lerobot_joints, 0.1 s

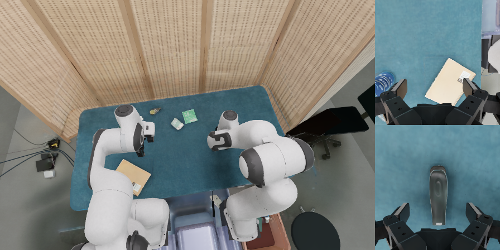R joints 6 1 2 -156 0 157 34, 400 -196 77, 0 0 -100, -95 -31 0, 85. L joints 0 -40 0 -155 -1 112 46, 319 248 289, -5 -1 -100, -100 1 5, 85. Camera -86 32 1250, 47 -2 -88, -8 -100 -2
{"right_j1.pos": 5.8, "right_j2.pos": 0.9, "right_j3.pos": 1.8, "right_j4.pos": -155.8, "right_j5.pos": 0.2, "right_j6.pos": 157.0, "right_j7.pos": 34.1, "right_grip.pos": 100, "left_j1.pos": -0.2, "left_j2.pos": -40.1, "left_j3.pos": 0.1, "left_j4.pos": -154.5, "left_j5.pos": -0.6, "left_j6.pos": 111.6, "left_j7.pos": 45.7, "left_grip.pos": 100}

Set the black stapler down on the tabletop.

{"right_j1.pos": 5.9, "right_j2.pos": 6.5, "right_j3.pos": 1.0, "right_j4.pos": -155.2, "right_j5.pos": -1.5, "right_j6.pos": 161.7, "right_j7.pos": 34.2, "right_grip.pos": 100, "left_j1.pos": -0.2, "left_j2.pos": -40.1, "left_j3.pos": 0.1, "left_j4.pos": -154.5, "left_j5.pos": -0.6, "left_j6.pos": 111.6, "left_j7.pos": 45.7, "left_grip.pos": 100}
